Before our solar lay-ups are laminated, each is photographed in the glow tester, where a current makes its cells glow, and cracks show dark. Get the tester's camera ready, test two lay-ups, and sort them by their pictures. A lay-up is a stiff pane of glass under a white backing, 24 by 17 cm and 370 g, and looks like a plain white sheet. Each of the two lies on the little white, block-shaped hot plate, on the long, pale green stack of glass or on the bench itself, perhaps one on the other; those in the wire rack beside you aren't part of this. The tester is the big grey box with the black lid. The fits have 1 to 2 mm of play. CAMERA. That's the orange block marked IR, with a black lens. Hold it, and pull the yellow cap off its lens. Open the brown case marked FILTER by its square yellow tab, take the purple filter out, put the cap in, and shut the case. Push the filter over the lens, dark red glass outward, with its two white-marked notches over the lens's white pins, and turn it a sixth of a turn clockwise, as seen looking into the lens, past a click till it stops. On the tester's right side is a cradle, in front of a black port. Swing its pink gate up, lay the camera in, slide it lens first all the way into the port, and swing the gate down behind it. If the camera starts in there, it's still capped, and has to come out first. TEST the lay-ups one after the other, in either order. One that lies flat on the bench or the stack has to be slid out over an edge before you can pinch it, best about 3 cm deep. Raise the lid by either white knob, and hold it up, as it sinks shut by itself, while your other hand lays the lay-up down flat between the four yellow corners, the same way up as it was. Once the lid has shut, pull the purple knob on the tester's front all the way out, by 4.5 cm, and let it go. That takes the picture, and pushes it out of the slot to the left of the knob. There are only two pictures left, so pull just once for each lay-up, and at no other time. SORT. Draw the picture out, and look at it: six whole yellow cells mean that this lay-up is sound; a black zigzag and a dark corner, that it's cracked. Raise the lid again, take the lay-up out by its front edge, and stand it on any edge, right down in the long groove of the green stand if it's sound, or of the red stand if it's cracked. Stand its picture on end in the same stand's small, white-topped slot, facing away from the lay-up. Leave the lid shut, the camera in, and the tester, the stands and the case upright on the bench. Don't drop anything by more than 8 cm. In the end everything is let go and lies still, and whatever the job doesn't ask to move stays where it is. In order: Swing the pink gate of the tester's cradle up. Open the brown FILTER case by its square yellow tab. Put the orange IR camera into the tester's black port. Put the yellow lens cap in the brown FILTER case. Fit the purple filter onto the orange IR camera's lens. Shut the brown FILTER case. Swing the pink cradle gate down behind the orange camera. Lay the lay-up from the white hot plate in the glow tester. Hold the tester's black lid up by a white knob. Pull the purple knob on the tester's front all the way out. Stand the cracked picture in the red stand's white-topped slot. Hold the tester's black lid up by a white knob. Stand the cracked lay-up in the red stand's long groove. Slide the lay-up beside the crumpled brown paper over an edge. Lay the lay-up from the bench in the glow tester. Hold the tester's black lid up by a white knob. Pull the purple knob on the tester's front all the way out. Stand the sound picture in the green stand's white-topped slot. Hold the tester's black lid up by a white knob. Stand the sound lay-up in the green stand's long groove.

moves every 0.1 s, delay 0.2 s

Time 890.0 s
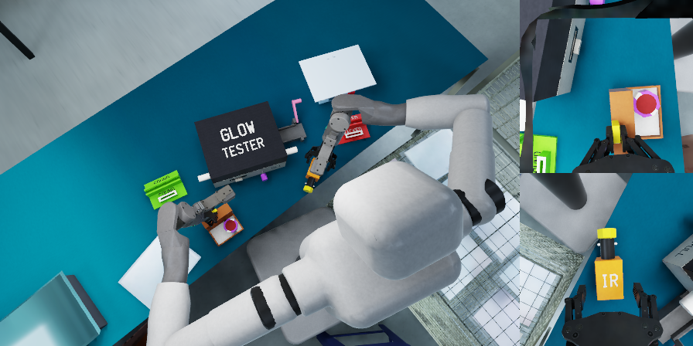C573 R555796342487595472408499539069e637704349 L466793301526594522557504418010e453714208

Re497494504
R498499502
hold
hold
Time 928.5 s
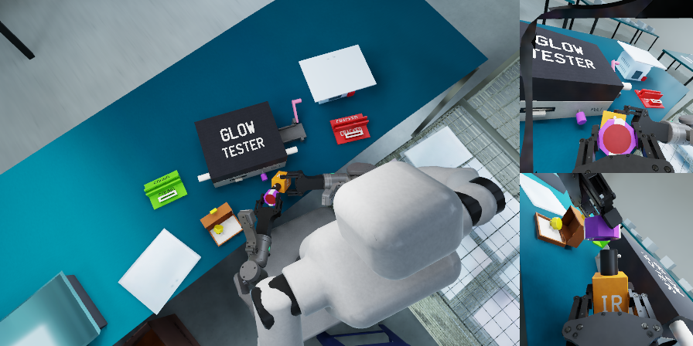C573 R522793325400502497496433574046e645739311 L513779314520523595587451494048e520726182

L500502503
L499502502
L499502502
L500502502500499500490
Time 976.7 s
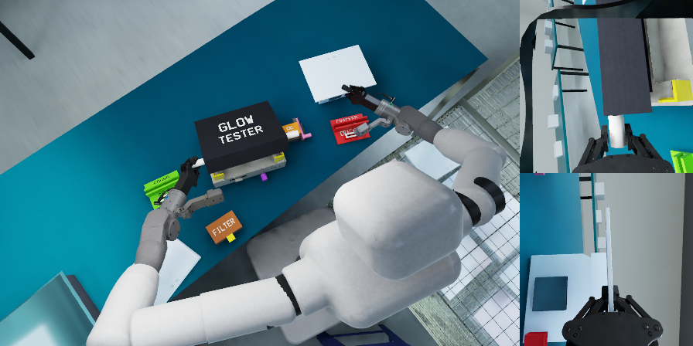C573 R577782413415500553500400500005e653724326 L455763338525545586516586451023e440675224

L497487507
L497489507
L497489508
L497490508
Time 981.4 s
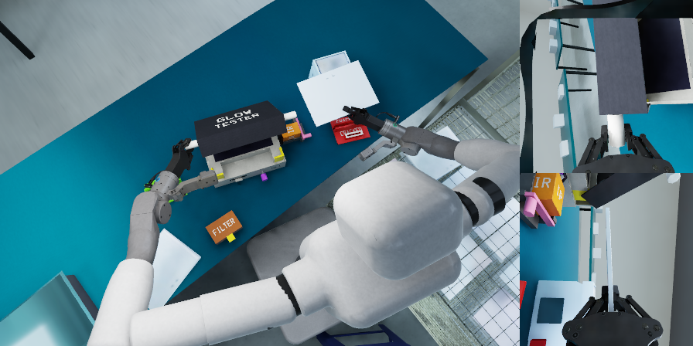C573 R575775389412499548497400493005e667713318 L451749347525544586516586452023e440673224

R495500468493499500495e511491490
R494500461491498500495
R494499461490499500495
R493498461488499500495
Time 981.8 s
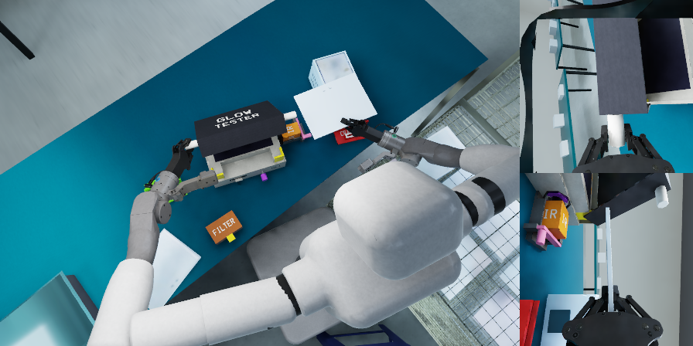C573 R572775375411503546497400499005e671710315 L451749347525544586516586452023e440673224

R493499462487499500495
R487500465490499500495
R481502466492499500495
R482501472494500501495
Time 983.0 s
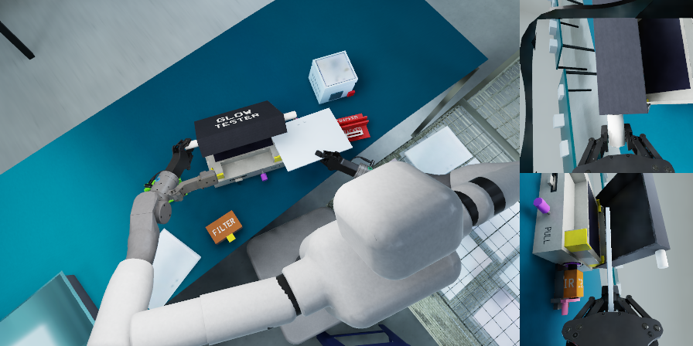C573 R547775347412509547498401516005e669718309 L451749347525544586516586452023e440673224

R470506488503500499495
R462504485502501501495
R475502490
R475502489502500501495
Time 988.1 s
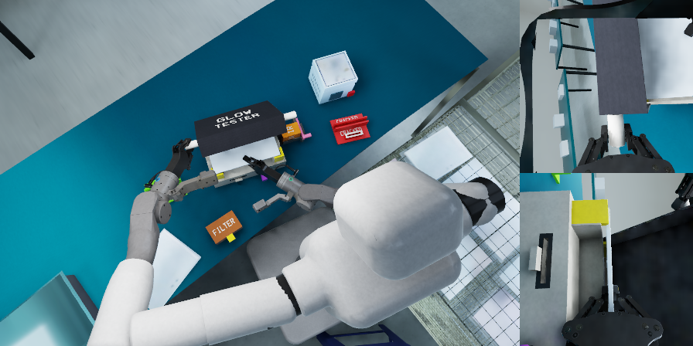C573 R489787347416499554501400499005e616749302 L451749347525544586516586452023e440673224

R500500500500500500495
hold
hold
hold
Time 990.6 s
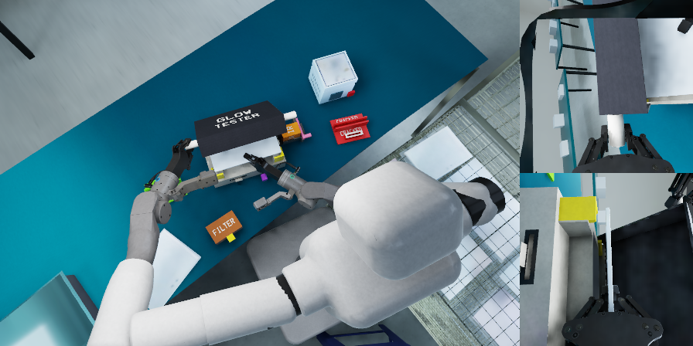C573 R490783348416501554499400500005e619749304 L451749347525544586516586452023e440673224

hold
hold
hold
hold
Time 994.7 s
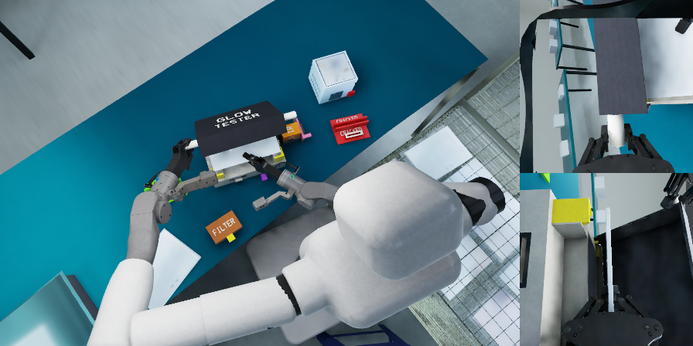C573 R489781348416500554500400500005e619749304 L451749347525544586516586452023e440673224

R499504499
R499504500
R500503500
hold
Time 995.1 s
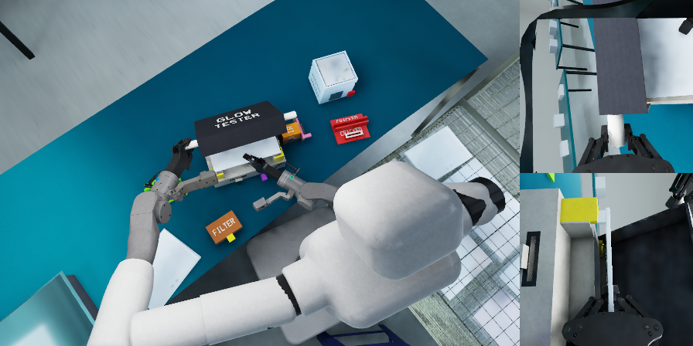C573 R489783348416500554500400500005e618749303 L451749347525544586516586452023e440673224

hold
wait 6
R499501500
R499503500
R499504500
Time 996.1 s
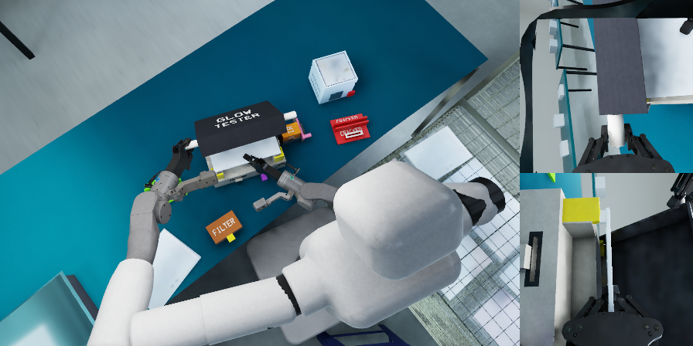C573 R489784348416500554500400500005e618749303 L451749347525544586516586452023e440673224

R500504500
R500504500
R500505501
R500505500
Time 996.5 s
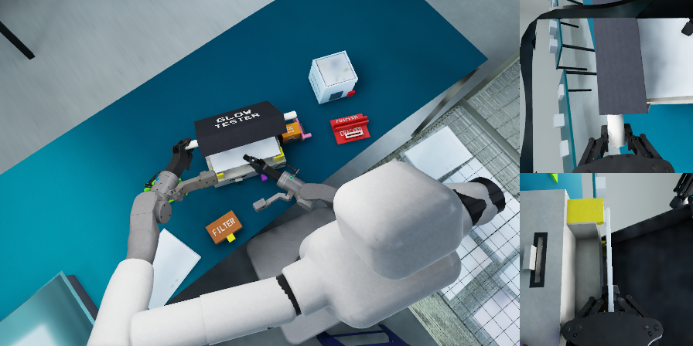C573 R489785348416500554500400500005e617749303 L451749347525544586516586452023e440673224

R500505500
R500505500
R500505501
R500505501
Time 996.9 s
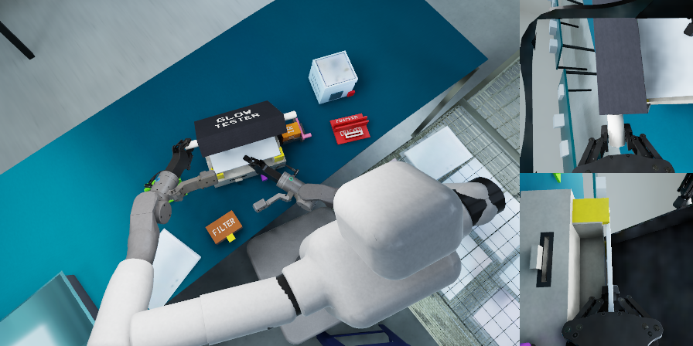C573 R489787348416500554500400500005e616749302 L451749347525544586516586452023e440673224

R500500500500500500495
hold
hold
hold
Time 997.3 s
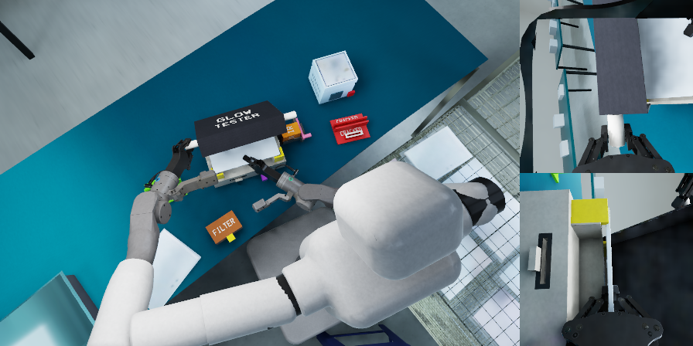C573 R489787348416499554501400500005e616749302 L451749347525544586516586452023e440673224

R501503500
R501505501
R501506501
R502508501
R502508501
R502508501
R500500500500500500495
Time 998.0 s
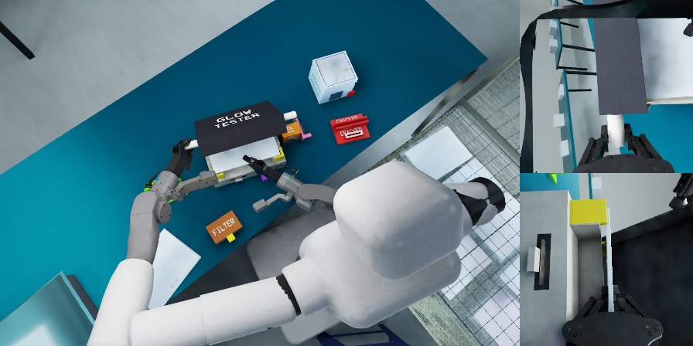C573 R489786348416497554503400499005e615750302 L451749347525544586516586452023e440673224

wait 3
R501494500
R501488500499500498495
R501483501
R501481500500500499495
R501491500
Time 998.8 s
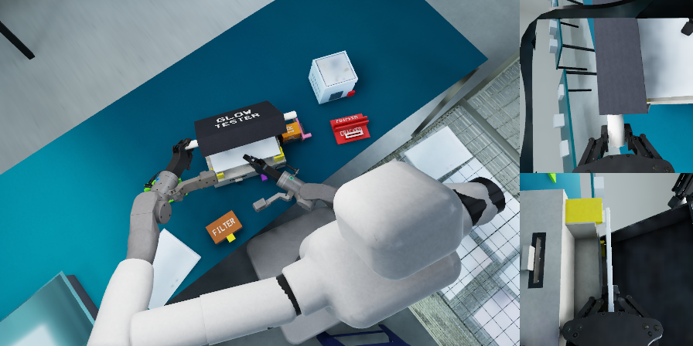C573 R489784348416499554501400500005e617749303 L451749347525544586516586452023e440673224

R500499500
R500505500
R499504499
R499504499
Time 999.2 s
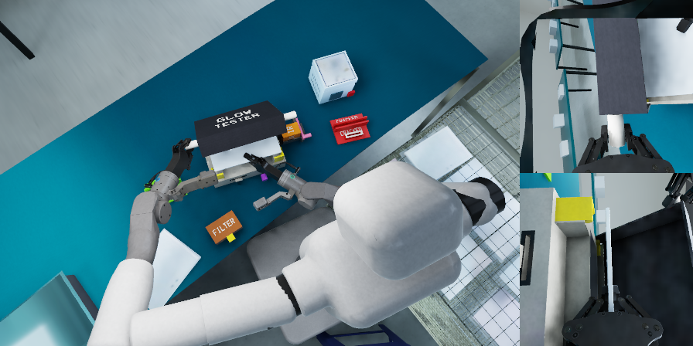C573 R490782348416500554500400500005e619749303 L451749347525544586516586452023e440673224

R499504500
R499503500
hold
hold
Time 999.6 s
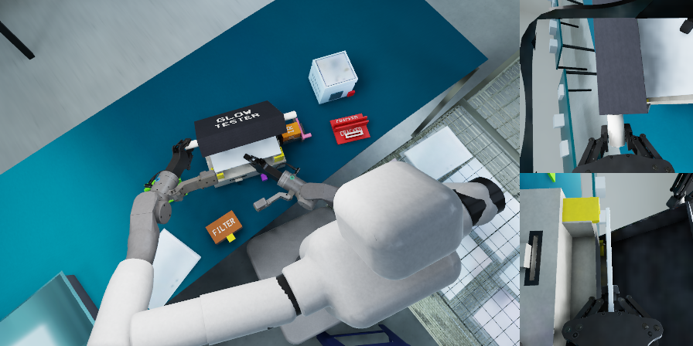C573 R490784348416500554500400500005e618749303 L451749347525544586516586452023e440673224

R499498500
R499498500
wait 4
R499500500
R499501500
R499503501
R500505501
R500504501
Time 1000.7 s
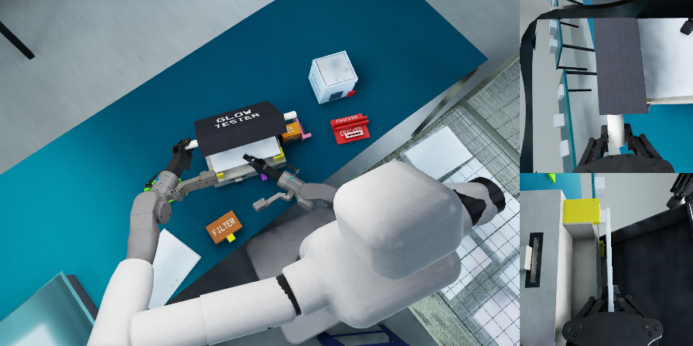C573 R489784348416500554500400500005e618749303 L451749347525544586516586452023e440673224

R500505501
R500505501
R500505501
R500505501
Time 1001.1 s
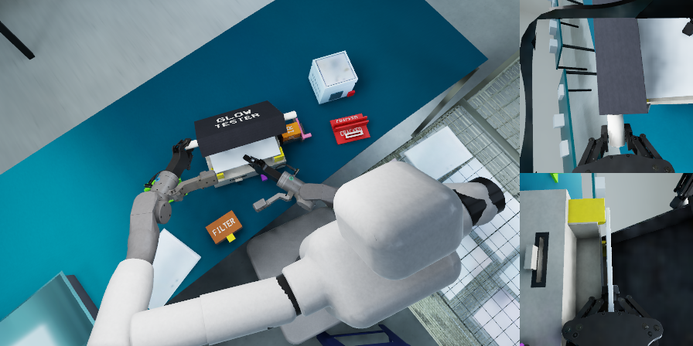C573 R489786348416500554500400500005e617749302 L451749347525544586516586452023e440673224

R499505501
R500505501
R501506501
R501506500
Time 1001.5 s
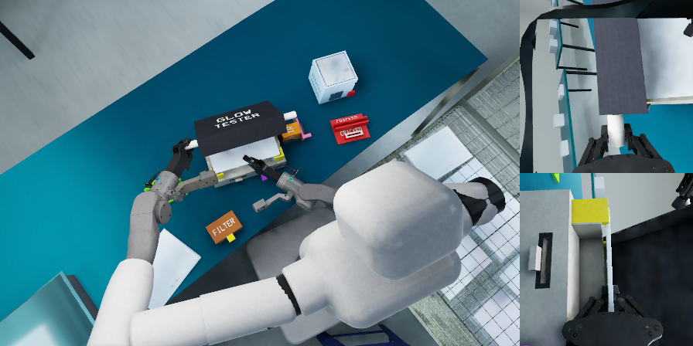C573 R489787348416499554501400499005e616749302 L451749347525544586516586452023e440673224

R500500500500500500495
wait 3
R501502500
R501504500
R502506500
R502508500
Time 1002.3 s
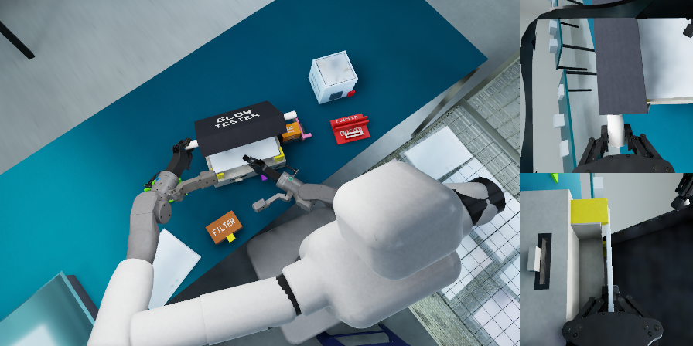C573 R489787348416498554502400499005e615749302 L451749347525544586516586452023e440673224

R502508501
R502508501
R502508501
R502508501
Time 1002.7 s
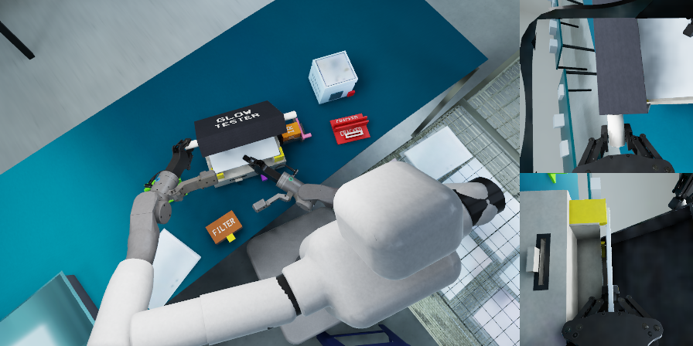C573 R489786348416496553503400498005e615749302 L451749347525544586516586452023e440673224

R502508501
R502508501
R502508501
R502508501
R502500501
R502491501498500497495
R502482500
R501477499
R501490499
R501501500
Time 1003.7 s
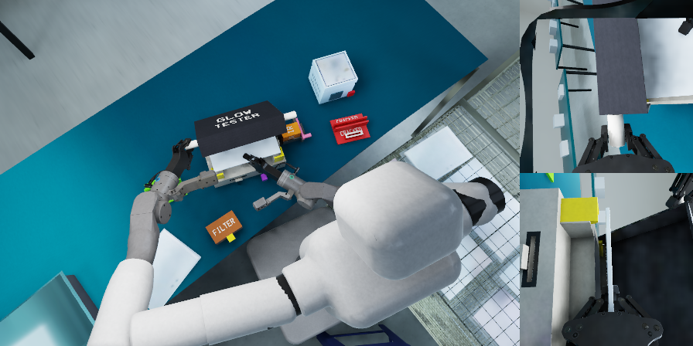C573 R489782348416500554500400500005e618749303 L451749347525544586516586452023e440673224

R501507500
R500506499
R500506499
R500506499
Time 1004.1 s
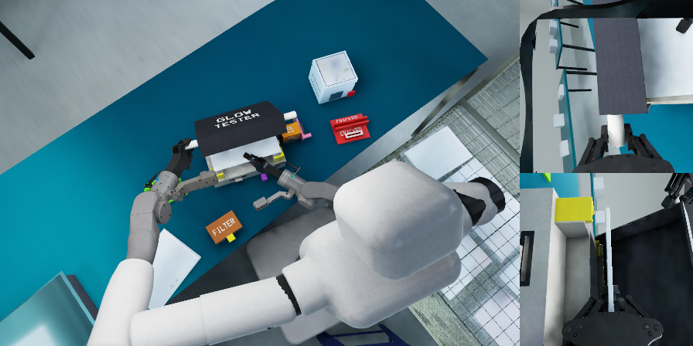C573 R490782348416499553501400500005e619749304 L451749347525544586516586452023e440673224

R500504500
R500502500
hold
hold
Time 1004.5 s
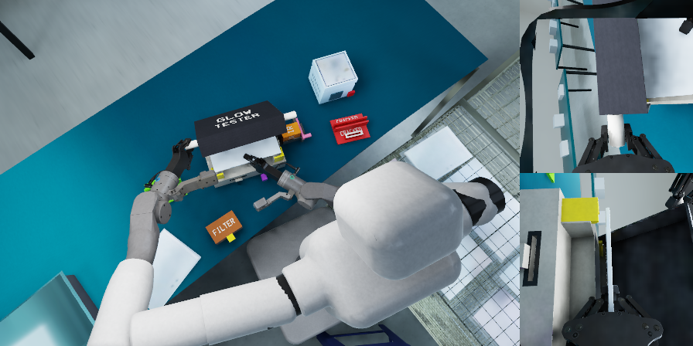C573 R490783348415500553500400500005e618749303 L451749347525544586516586452023e440673224

hold
R499501499497501498495
R499501499495501498495
R500501500497501499495
R501504501
R501506501
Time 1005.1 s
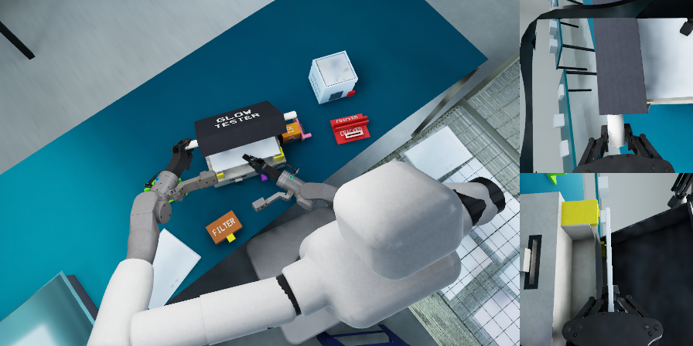C573 R489783348416503554499400504005e618749303 L451749347525544586516586452023e440673224

R501506500
R501506500
R500506500
R500504500
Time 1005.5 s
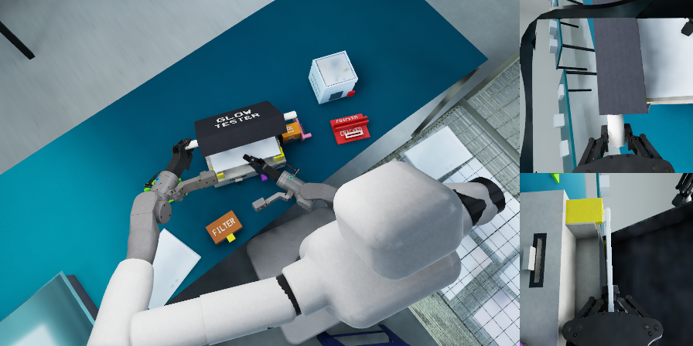C573 R489785348416503554498400504005e618749303 L451749347525544586516586452023e440673224

hold
hold
hold
R500501501
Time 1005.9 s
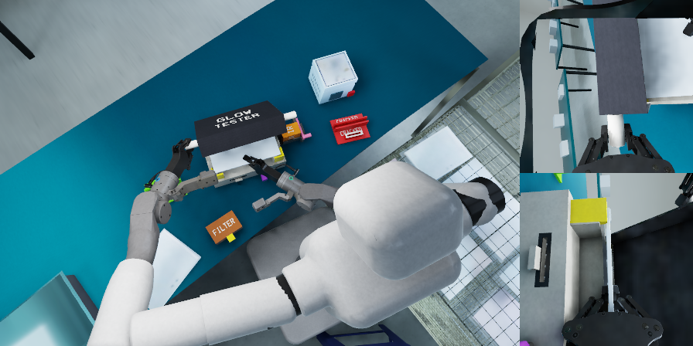C573 R489786348416504555498400504005e617749302 L451749347525544586516586452023e440673224

R499501502
R499500502500500500522
R500500502500500500522
R500500502500500500518
R501501502
R501502502
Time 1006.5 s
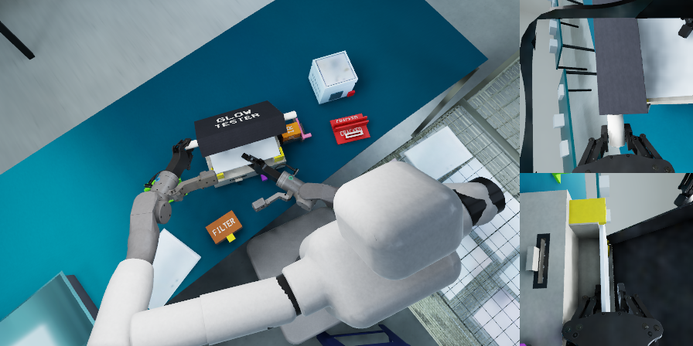C573 R489786348416503554499400504023e617749302 L451749347525544586516586452023e440673224

R501502502
R501502502
R501502502
R501501502
R501501502
R501502502
R501502502
R501501502
R501501502
R501501502
R504501498500500499506
R507501494500500499506
R511503491
R513505489
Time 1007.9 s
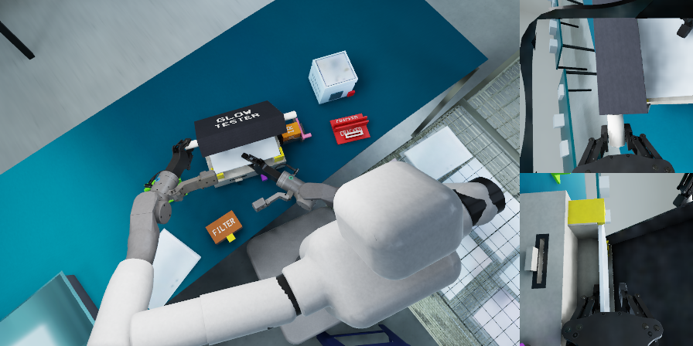C573 R489786348416503554499400504029e618749303 L451749347525544586516586452023e440673224

R515504490
R515503490
R513503490
R513503489
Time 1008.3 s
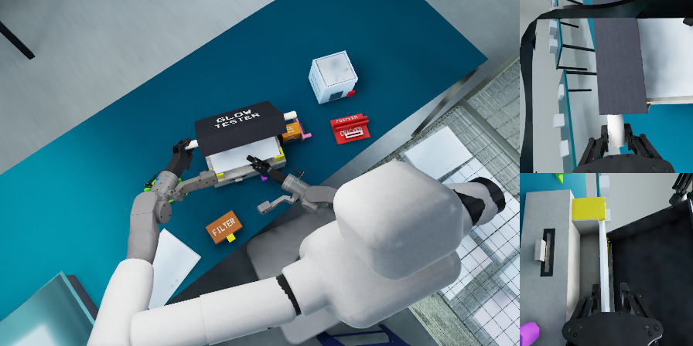C573 R494786345416503554499400504031e622749301 L451749347525544586516586452023e440673224

R514503489
R515504489
R515503490
R514503490
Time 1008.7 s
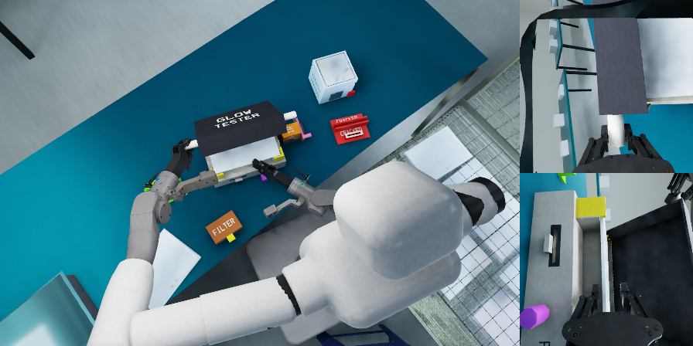C573 R498786342416503554499400504031e627749300 L451749347525544586516586452023e440673224

R514503492 L502505496
R513503494 L503509492
R513503496 L503513490
R513503496 L503513490
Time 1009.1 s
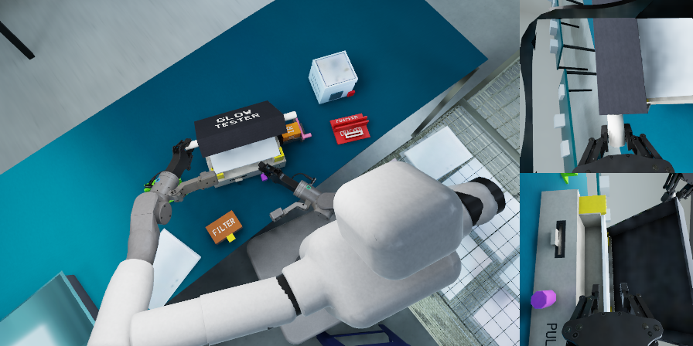C573 R504786340416503554499400504031e632748299 L452750346525543587515587452023e440674223

R514503496 L503513490
R514503496 L503513490500499500500
R513503496 L503513490
R514503498499500500505 L503513491
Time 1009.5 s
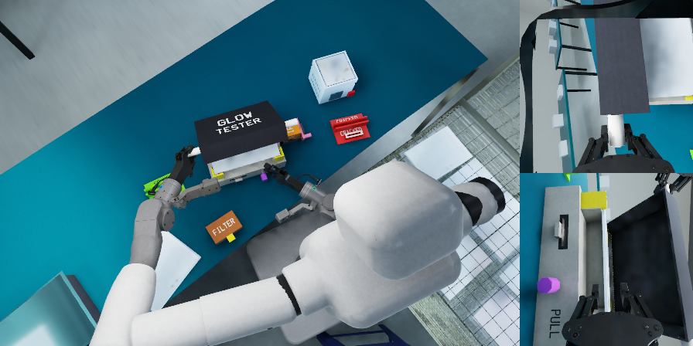C573 R509786339416503554499400504031e636746298 L453755343525543587515587453023e440675222

R515502501499500500505 L503513492
R516502502 L503514493
R516502502 L502515493
R516503501 L502515492
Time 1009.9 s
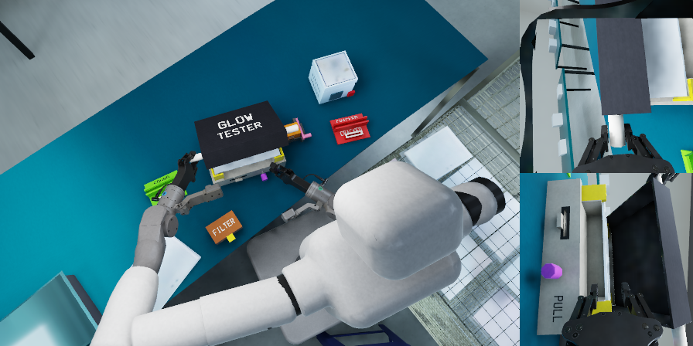C573 R514786339416503554499400504035e640745298 L454759340524543587516587453023e440676222

R516503502 L501515492
R516503502 L501514493
R513502501 L501511494
R512502500 L501512495
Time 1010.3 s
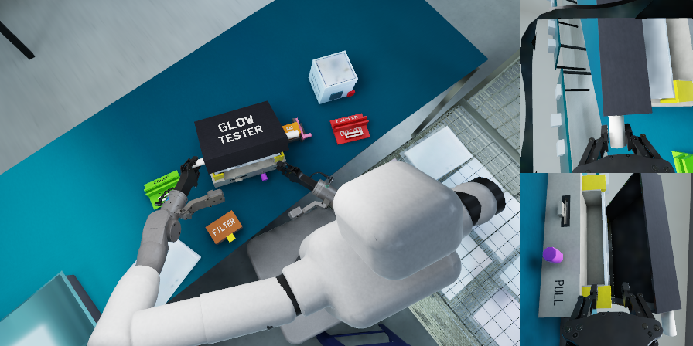C573 R519786341416503554499400504035e644743299 L455764337524543587516587453023e440677224

R514502501 L500514495
R516503502 L500516495
R516502502 L500515496
R516502501 L501514496
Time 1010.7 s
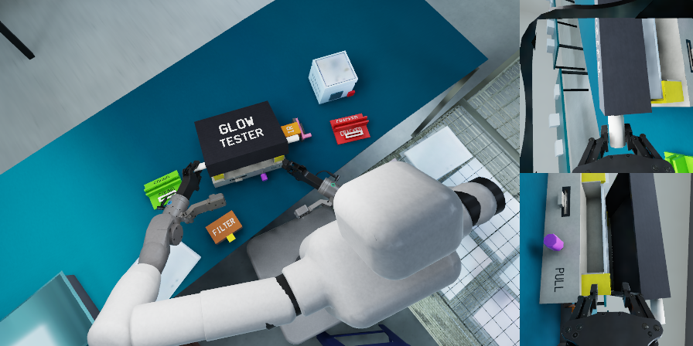C573 R524786342416503554499400504035e648741299 L455769335524543587516587453023e439677227

R516502502 L501514496
R516503502 L501514496
R512502501 L500511497
R512502500500500499507 L500510498
